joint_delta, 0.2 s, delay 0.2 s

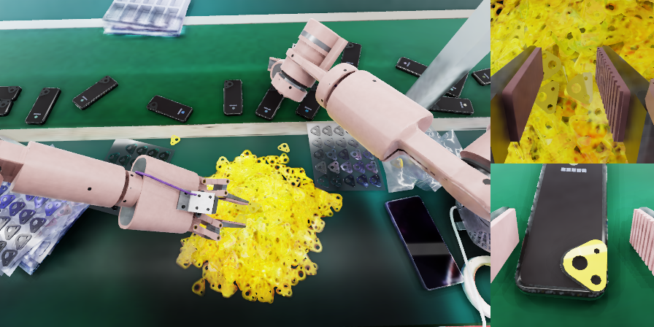R joints -33 90 58 -31 -15 47 68, 723 -270 13, 78 -21 -59, -27 -96 0, 64. L joints -119 -113 146 -92 -20 76 22, 306 -115 75, 4 -65 -76, -97 17 -19, 32. Camera 195 -128 497, 44 0 -90, -3 -100 -1

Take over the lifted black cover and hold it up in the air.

R508510508524486493509471 L500500500500500500500501
